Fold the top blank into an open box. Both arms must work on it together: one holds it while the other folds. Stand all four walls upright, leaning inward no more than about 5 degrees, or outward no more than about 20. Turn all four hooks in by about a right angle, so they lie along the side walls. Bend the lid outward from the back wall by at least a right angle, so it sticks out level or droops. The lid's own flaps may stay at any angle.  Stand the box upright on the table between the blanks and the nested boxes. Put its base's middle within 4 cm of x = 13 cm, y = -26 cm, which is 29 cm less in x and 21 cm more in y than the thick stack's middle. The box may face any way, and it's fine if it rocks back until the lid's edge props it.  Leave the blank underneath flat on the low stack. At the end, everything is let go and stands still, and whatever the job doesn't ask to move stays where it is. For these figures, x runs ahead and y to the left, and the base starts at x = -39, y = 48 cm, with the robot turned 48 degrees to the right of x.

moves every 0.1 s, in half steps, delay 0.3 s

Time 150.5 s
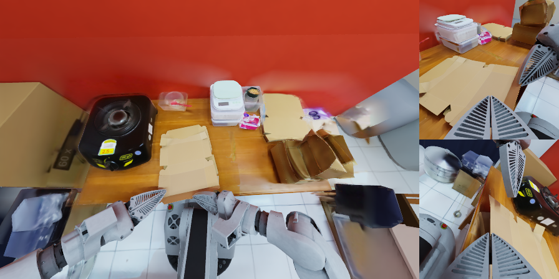C567 R482637243422558524484445582001e573607145 L455629249565560548561498421000e352570139 E500527

R512492499492502497499 L504536534502512500500
R506490506 L506540524
L509554513
Re522476505 L508550503
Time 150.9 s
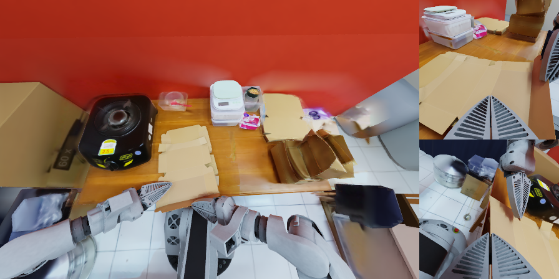C567 R482637237423562518483454587001e578603146 L457640256568560542553498415000e356575147 E500527

Re526472504 L504538500
R511494509 L502538498
R498484502494500498499 L500524496
R496474500486500497499 L498502496
